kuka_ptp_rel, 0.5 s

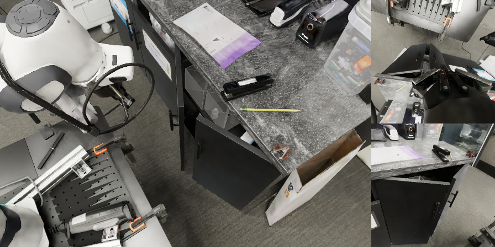R joints 13 -20 6 -161 10 158 -8, 408 134 122, 24 11 -96, -31 95 3, 0. Camera 367 -263 706, 22 39 -89, 87 -49 0

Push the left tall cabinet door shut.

PTP_REL {A1 1.32, A2 13.31, A3 1.28, A4 3.77, A5 0.20, A6 12.82, A7 -0.49}
